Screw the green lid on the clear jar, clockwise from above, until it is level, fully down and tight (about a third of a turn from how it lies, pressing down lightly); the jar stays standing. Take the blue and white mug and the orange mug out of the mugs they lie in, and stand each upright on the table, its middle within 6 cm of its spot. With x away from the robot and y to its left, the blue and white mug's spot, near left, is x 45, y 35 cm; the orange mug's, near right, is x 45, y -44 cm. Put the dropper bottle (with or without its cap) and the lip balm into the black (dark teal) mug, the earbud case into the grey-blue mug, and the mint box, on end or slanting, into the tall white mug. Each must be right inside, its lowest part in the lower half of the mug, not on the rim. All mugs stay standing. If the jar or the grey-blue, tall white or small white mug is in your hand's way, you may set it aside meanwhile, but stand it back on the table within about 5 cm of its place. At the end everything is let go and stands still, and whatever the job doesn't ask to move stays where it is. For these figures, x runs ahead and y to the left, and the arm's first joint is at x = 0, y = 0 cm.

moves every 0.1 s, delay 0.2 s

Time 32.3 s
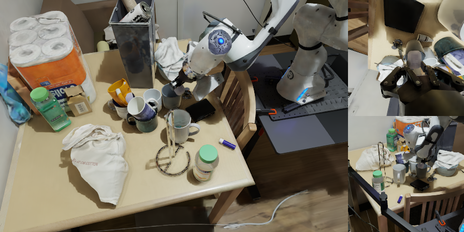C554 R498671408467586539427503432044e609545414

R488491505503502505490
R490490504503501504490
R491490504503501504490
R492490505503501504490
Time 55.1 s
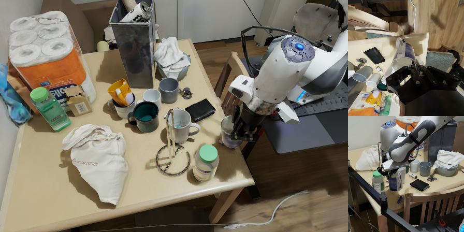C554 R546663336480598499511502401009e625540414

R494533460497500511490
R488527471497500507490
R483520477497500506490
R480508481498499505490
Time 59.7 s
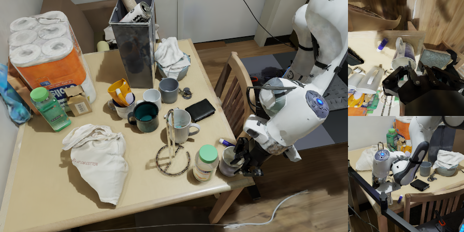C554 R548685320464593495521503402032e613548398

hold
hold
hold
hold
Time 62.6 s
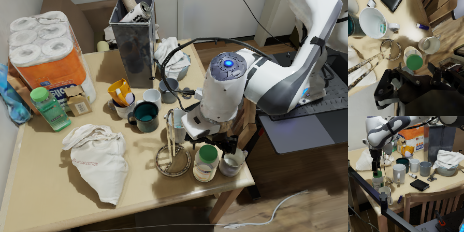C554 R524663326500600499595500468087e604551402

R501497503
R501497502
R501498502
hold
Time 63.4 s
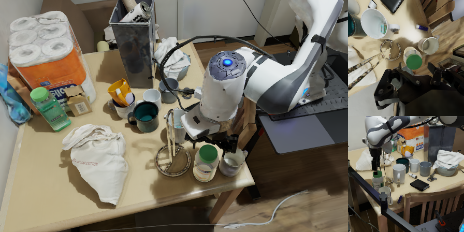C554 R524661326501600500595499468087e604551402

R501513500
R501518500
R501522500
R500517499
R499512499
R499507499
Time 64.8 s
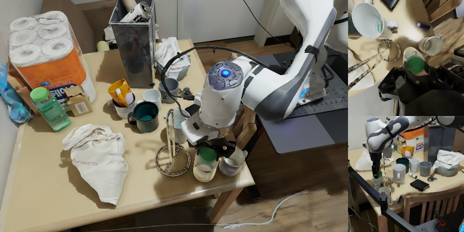C554 R524668326501600500594499467059e602552400

R501498502500500500460
R500498502
R500499502
hold
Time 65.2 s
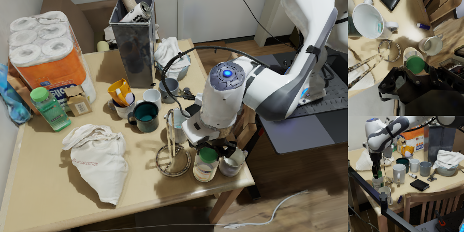C554 R524668326501600501594500467059e602552400

hold
R500496500
R500492499
R500492499500510500490
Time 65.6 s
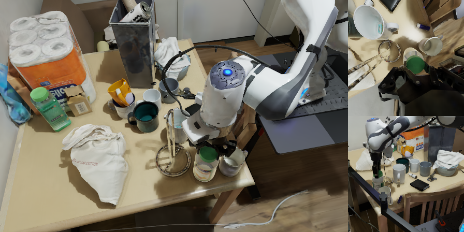C554 R524667326500600501594500467059e602552401

R501494499500520500490
R502497499500533499490
R503499499500541499490
R503501499500538498490
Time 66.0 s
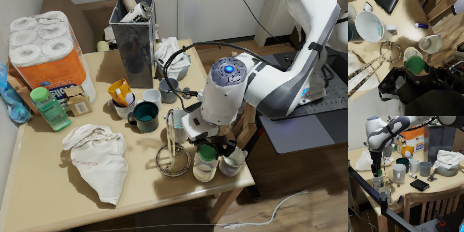C554 R524665326499600500590501456059e603551401

R503501499500532498490
R504505498499521498490
R504508498499512497490
R504511497499506497490
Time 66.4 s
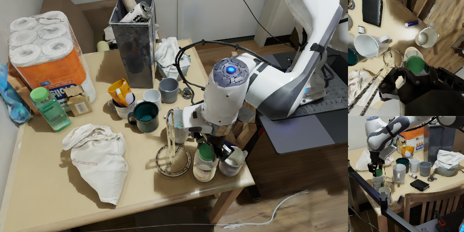C554 R523665326498600502569502428059e604551400

R503513497499504497490
R502512495498503498490
R501510494498502498490
R501508494498501498490
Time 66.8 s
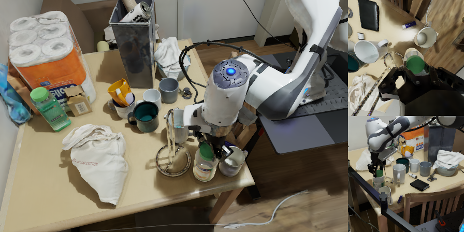C554 R524667327499600502564502423059e604551400

R501507493
R500506493
R500506493
R500505494
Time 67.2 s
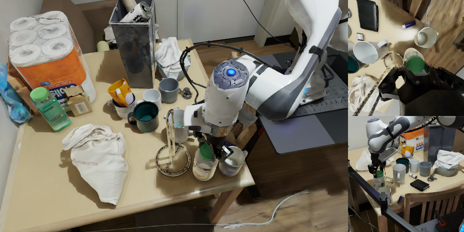C554 R524668327499600502564502423059e604551400

R498504495
R498502496
R497500497
R498500498
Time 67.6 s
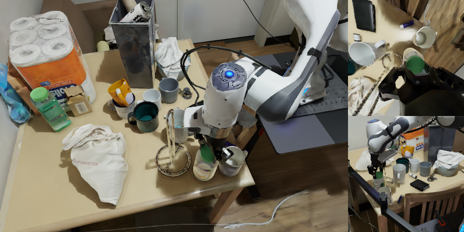C554 R525669326500600500562500422059e604552399

hold
hold
hold
R501499502
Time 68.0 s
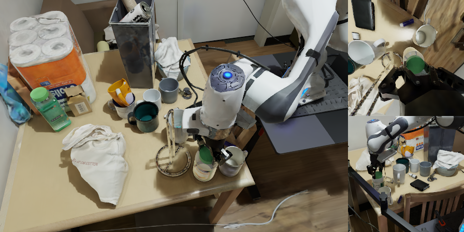C554 R524669325500600500563500422059e603552399

R502499502
R502499502
R502499502
R502499502
R501499501
R501500501501508500490
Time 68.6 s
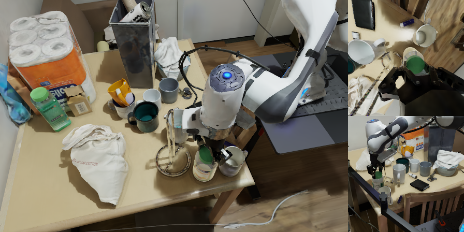C554 R524669325500600500563500423059e603552399

R501501501500515500490
R500502500500531500490
R500503499500543500490
R500503499501552500490
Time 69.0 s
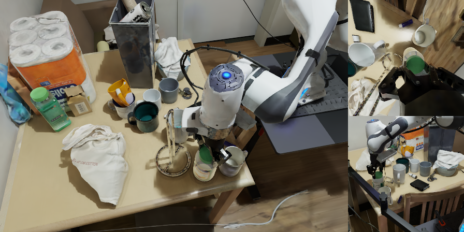C554 R524669325501600500557500418059e603552398

R500503499501556500490
R500503499501558500490
R500503499501558501490
R500503499501558501490
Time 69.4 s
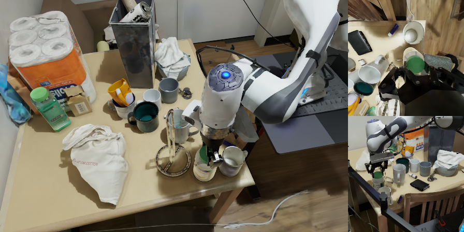C554 R524669325501600500512500401059e604552397

R500503499501559500490
R500503499501559500490
R499503500501559500490
R499502500501556500490
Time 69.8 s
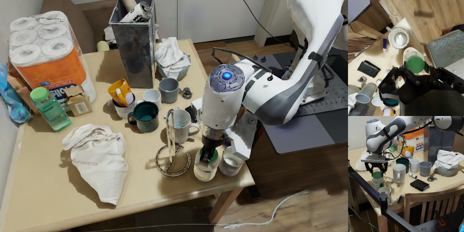C554 R523669324501600500455500411059e606552395

R499502500501553500490
R499502500501543500490
R499502500501533500490
R499502499500521500490
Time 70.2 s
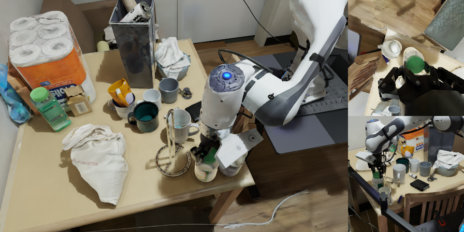C554 R522669325501600500416501446059e607553394

R498502499500513500490
R498502500500507501490
R498502500501505501490
R499502499501504501490
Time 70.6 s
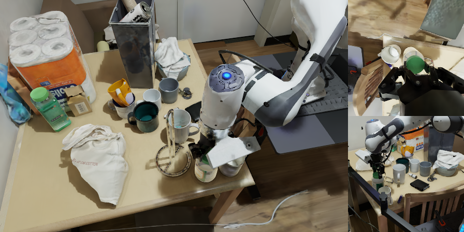C554 R522669325501600499407501464059e607553394

R499502499501503501490
R498502500
R498502501
R498502501
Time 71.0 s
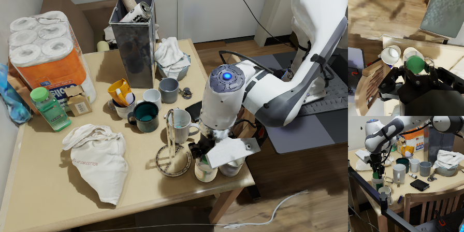C554 R522669325501600500406501467059e607553393

R498502501
R498502501
R498502501
R499502501
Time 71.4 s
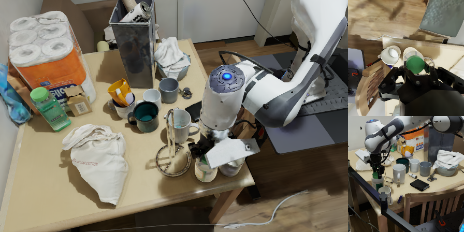C554 R522669324501600500405501468059e607553393

R499502501
hold
hold
hold
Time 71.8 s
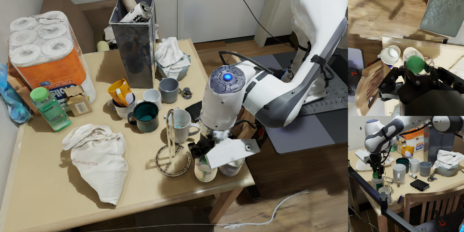C554 R522669325500600500406500467059e607553393

hold
R500501500500507500490
R500501500500513500490
R500502500500523500490
R500502500499530500490
R500502500499528499490
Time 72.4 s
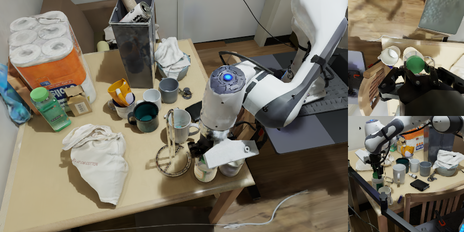C554 R522669325500600500403500475059e607553393

R501501499499523499490
R502501498499515499490
R502501498498509498490
R502501498498505498490
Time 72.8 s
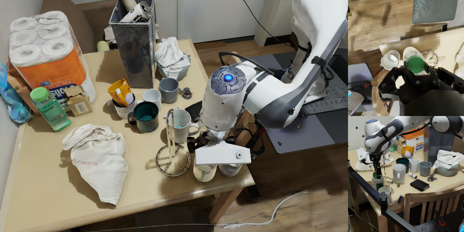C554 R521669326499600501400499500059e608553392

R502501499498503498490
R502501499498502498490
R502501499498502498490
R503501499
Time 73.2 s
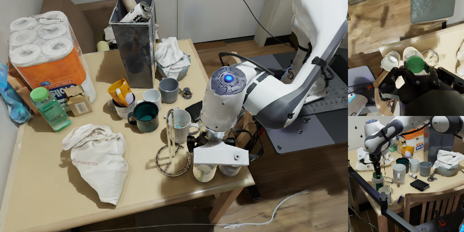C554 R521669326499600501400499504059e608553392

R503501498
R503501498
R503501498
R503501499
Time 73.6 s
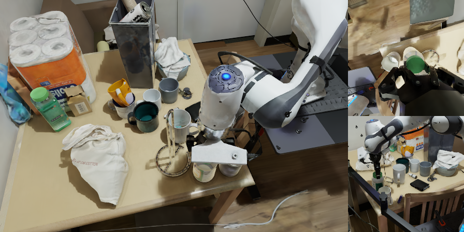C554 R521669326500600500400500507059e608553392

R503501499
R503501499
R501501500500504499490
R500501501500511500490
R500501501500515500490
R500501501501518500490
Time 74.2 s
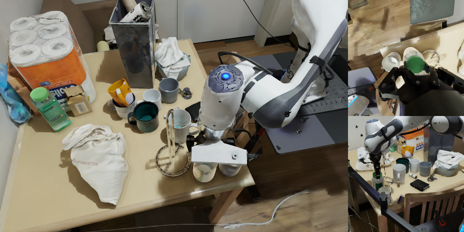C554 R521669325500600500400500508059e608553392

R500501501501519500524
R500501502501519500524
R500501503501520500524
R499498503501520500517
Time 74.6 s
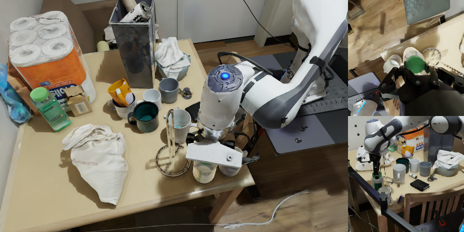C554 R521670325500600499403501523062e608553391

R498484504500514501507
R498472504499507501500
R502462512498497501500
R507455521497490500500
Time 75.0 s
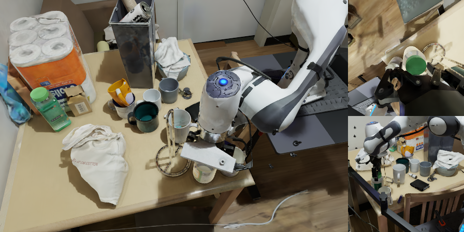C554 R521672326501600500407501537083e608554390

R514459535495479500489
R520467548493471499489
R525485555492466499485
R526500554491463499493
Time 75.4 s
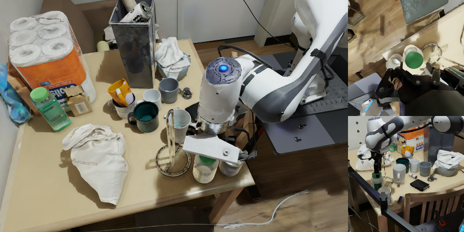C554 R522666329502600498403503526075e610551394

R526516547489462499488
R525527539489461499493
R525529532489460500489
R523526527489460501494
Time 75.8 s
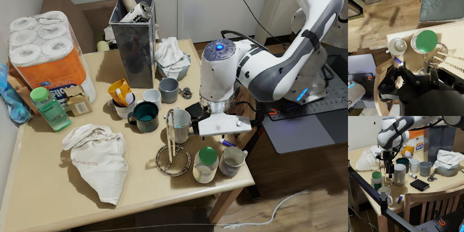C554 R528670343509599493401508489059e613546403

R523518522489460501488
R522512519490461501493
R521510516490461501485
R520511514490461501490
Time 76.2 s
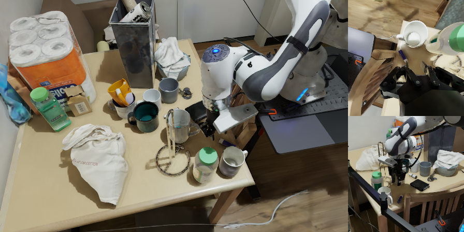C554 R537681351516598489414508449045e612546405

R516519511491468501492
R512527509493474501500
R505528506495484502500
R500525503497490503500
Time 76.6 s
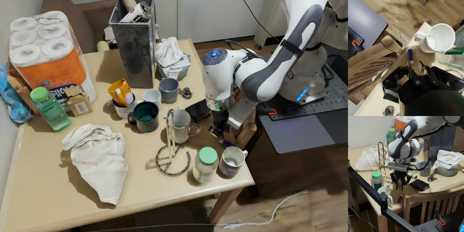C554 R544687355523596487438504422033e610547405

R497513501498495503500
R495503500498498503500
R494495499498499503500
R493491498498499503500
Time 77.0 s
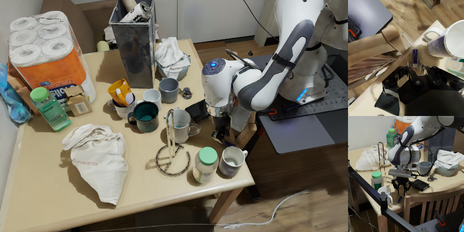C554 R546696356525596487447503415033e606550401

R493490498498499503500
R494490498498500503500
R495490499
R497491500
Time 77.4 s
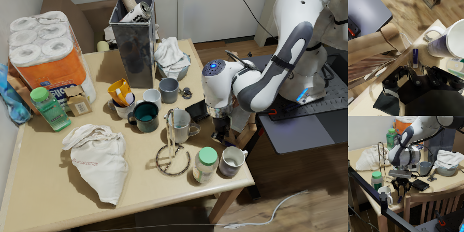C554 R546697356524596487447502415033e606550401

R499493501
R501496502
R503499503
R504501503
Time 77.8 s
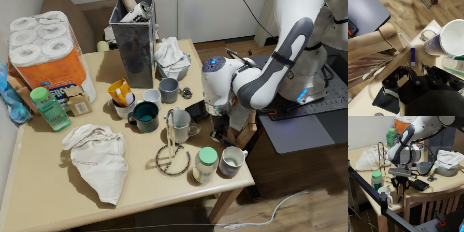C554 R544695355522596485447499415033e606549402

R504502503
R502501503
hold
hold
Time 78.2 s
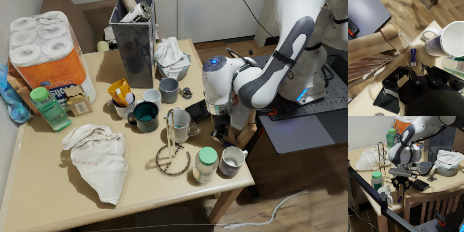C554 R545695356522596485447499415033e607549403

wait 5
R499504499501500500500
R499509499
R499513499
R499518498501499500500
R498520498
